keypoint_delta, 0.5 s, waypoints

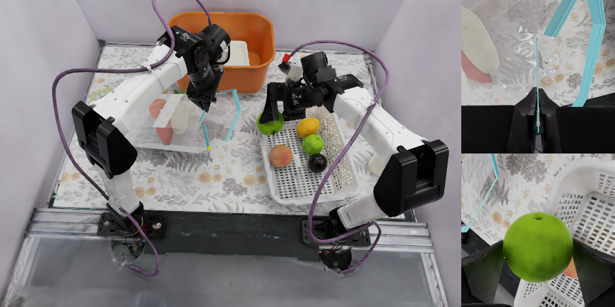R 136 680 471, -59 74 32, 79 47 39, 78. L -55 639 479, 14 95 29, 94 -4 -33, 1. Camera 853, 2 89 46, 100 -2 0

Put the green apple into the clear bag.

R484487476497460514413430505 L500500500495500502504500499
